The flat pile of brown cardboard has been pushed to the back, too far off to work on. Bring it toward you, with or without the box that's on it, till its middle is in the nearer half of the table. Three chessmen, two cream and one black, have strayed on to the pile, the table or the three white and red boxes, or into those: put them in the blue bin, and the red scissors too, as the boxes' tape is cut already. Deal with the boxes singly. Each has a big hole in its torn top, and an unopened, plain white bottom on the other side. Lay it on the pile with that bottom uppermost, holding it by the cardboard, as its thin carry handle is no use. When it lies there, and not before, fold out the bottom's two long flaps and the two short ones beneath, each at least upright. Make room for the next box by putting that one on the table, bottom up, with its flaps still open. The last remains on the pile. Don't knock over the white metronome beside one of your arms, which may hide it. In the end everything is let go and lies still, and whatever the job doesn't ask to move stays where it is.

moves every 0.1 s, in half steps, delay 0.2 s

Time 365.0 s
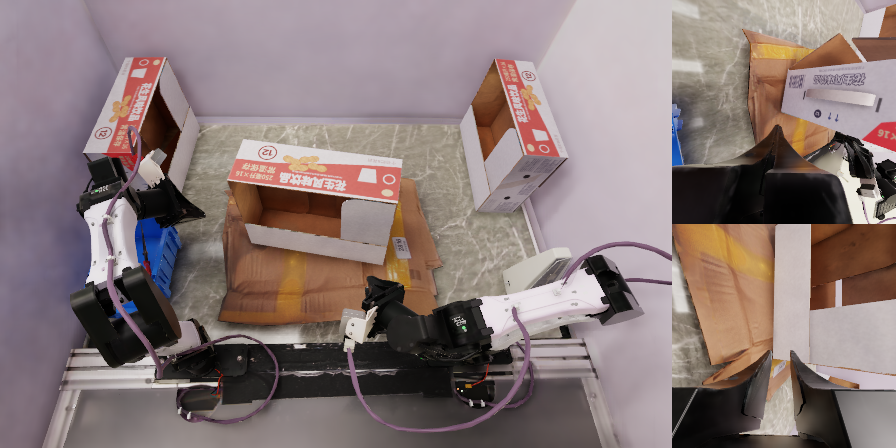C560 R525692326435537566510417555026 L436689363551560561574433505000

R543482538459488519490 L565474540505510439500
R553474541459490527500 L565476542505512435500
R550478527461484532500 L559470549505514433500
R545488517461480534500 L553466553505514433500
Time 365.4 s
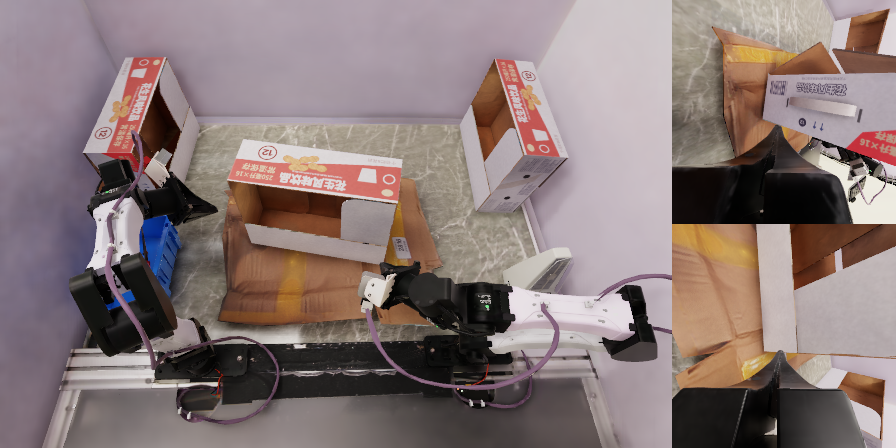C560 R533688336435540564521428566000 L442689367563548561558418505000

R536498513464476537500 L550466556505516433500
R529500508465472540500 L550464558503518434500
R513498506470470545500 L548462562502522436500
R500500506473466550500 L550460565502526438500
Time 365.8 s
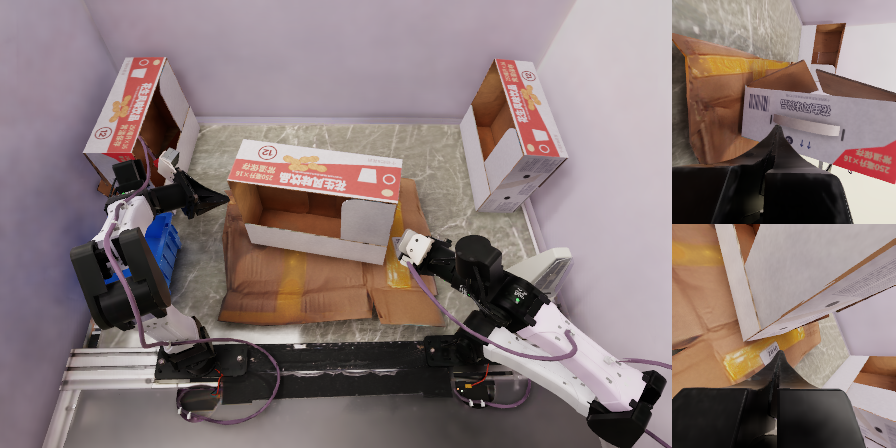C560 R547684348434536566542444572000 L447690376575530559532406507000

R481502513478466554500 L539458543505522456500
R473502521479468558500 L530456519507520471500
R467496528483472558500 L521454500509516484500
R467484526490476553500 L517462492509514490500
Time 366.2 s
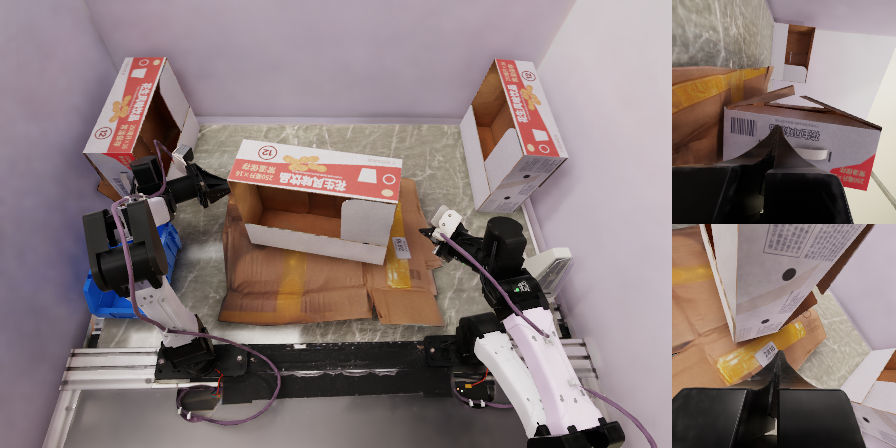C560 R554684355429529564553464576000 L451690386582512555508401509000

R472478523497482547500 L515476490506512493500
R479476508502484534500 L516484488504512495500
R482476505504486528500 L516490488501512496500
R484482504503488524500 L515494490501510498500
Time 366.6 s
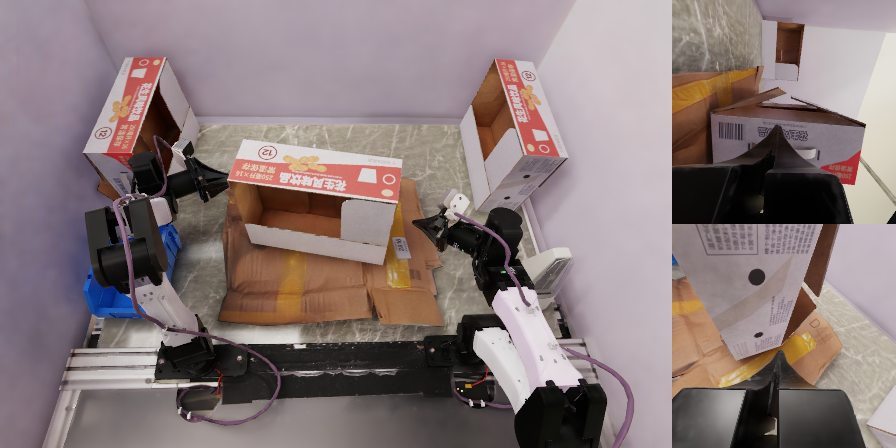C560 R551686362421518559557483581000 L451686386584506554504400505000

R487490502500488523500 L511498493499506498500
R489496503498490520500 L505498497
R491498502497490518500
R491500502497492518500
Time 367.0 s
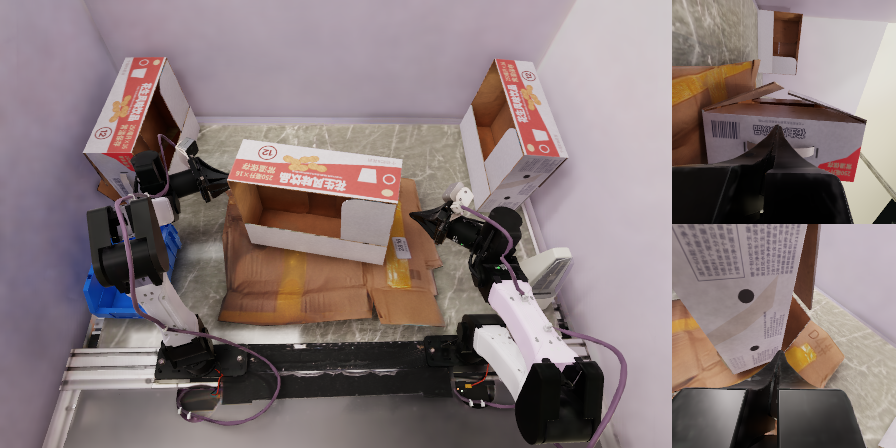C560 R550683365419509558557489581000 L453685385586504550502400505000

R492500500497492518500
R493498494461492539500
R495500488422492560500
R496500484389492578500
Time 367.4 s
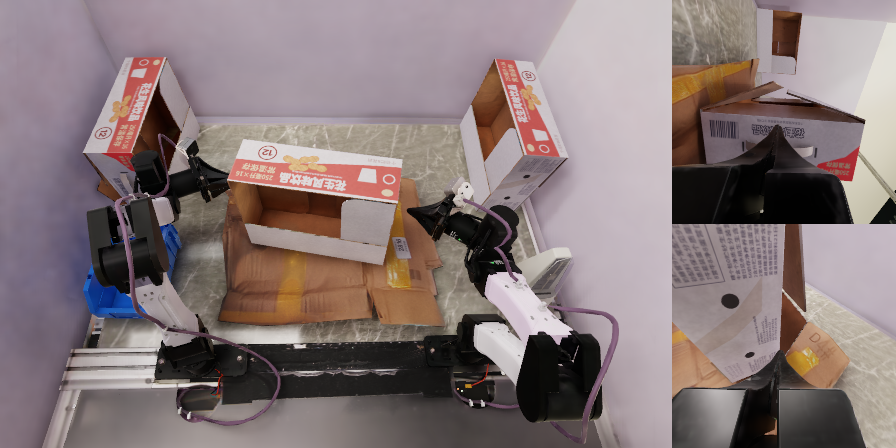C560 R549684368419504558558497581000 L453685385587504550502400505000

R494496479374490588500
R490488476368488594500
R492482477367488596500
R492478477365488598500
